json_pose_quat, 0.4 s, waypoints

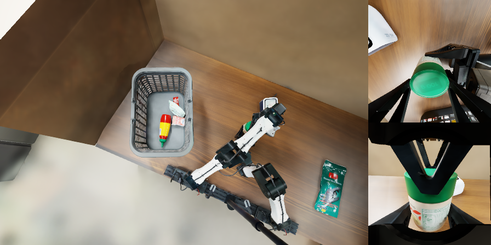R 404 56 62, 99 10 -1, 10 -99 1, 68. L 409 54 126, 0 0 -100, -100 -3 0, 67. Camera 92 328 1199, 17 7 -98, 41 -91 0
{"right": {"position": [0.404, 0.056, 0.062], "rotation": [0.031, -0.711, -0.039, -0.701], "gripper": 0.068}, "left": {"position": [0.409, 0.054, 0.126], "rotation": [0.000, -0.718, 0.696, 0.002], "gripper": 0.067}}

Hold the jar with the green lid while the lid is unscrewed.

{"right": {"rotation": [0.031, -0.711, -0.038, -0.702], "gripper": 0.027}, "left": {"gripper": 0.026}}
